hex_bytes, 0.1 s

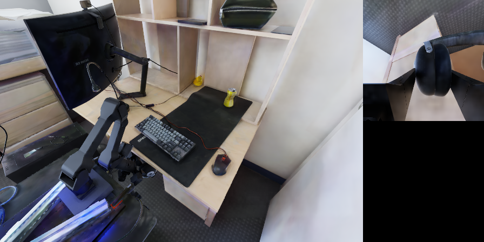R -217 762 456, 51 82 27, -41 -4 91, 45. Camera 618, 0 65 76, 100 0 0

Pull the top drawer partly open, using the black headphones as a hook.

81C7AA80182D83A8F6FA2
